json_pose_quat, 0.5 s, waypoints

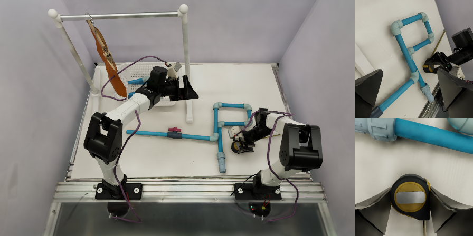R 209 -243 25, -13 63 -76, 98 19 -1, 55. L 385 -7 202, 40 -81 -42, -41 -57 71, 84. Camera -164 49 967, 49 0 -87, 0 -100 0
{"right": {"position": [0.209, -0.243, 0.025], "rotation": [0.268, -0.600, -0.722, -0.216], "gripper": 0.055}, "left": {"position": [0.385, -0.007, 0.202], "rotation": [0.453, 0.839, -0.088, 0.287], "gripper": 0.084}}

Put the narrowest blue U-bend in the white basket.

{"right": {"position": [0.215, -0.244, 0.083], "rotation": [0.264, -0.611, -0.714, -0.216], "gripper": 0.030}, "left": {"rotation": [0.454, 0.839, -0.088, 0.287], "gripper": 0.085}}
